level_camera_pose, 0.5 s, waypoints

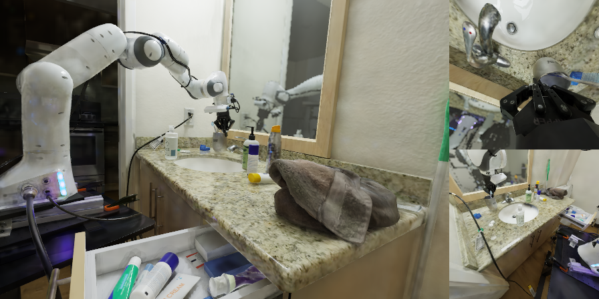R 11 90 1284, 18 97 15, -86 8 50, 5. Camera 208, 1 14 99, 100 -6 0
R503522571518597515414508550005

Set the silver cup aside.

R507525567519597516413509548000
